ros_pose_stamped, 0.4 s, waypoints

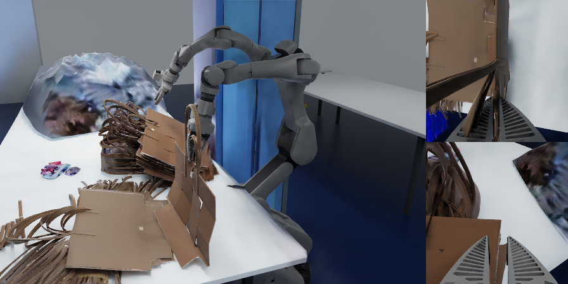R 556 -579 361, 35 -48 -81, -25 -88 41, 33. L 618 369 348, 27 5 -96, -96 1 -27, 8. Camera 1016 1682 920, -32 -88 -34, -94 35 0
right_pose: {position: {x: 0.5558, y: -0.5788, z: 0.3609}, orientation: {x: 0.947, y: -0.083, z: 0.203, w: 0.234}}
right_gripper: {position: 0.0333}
left_pose: {position: {x: 0.6179, y: 0.3692, z: 0.3482}, orientation: {x: -0.701, y: 0.700, z: -0.077, w: 0.114}}
left_gripper: {position: 0.0080}

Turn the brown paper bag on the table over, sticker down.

right_pose: {position: {x: 0.5558, y: -0.5788, z: 0.3608}, orientation: {x: 0.947, y: -0.084, z: 0.204, w: 0.234}}
right_gripper: {position: 0.0347}
left_pose: {position: {x: 0.4956, y: 0.3733, z: 0.2449}, orientation: {x: -0.703, y: 0.705, z: -0.039, w: 0.081}}
left_gripper: {position: 0.0000}
